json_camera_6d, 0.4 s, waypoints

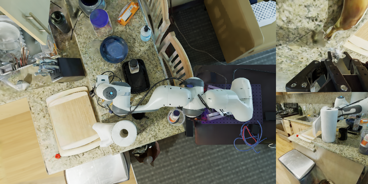R -273 -32 1521, -38 -11 92, -67 71 -19, 29. Camera 1557, 1 -12 -99
{"arm": {"position": [-0.273, -0.032, 1.521], "rotation": [0.633, 0.692, 0.346, -0.674, 0.713, -0.192], "gripper": 0.029}}

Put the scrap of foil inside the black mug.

{"arm": {"position": [-0.236, -0.036, 1.455], "rotation": [0.645, 0.692, 0.325, -0.678, 0.714, -0.174], "gripper": 0.000}}
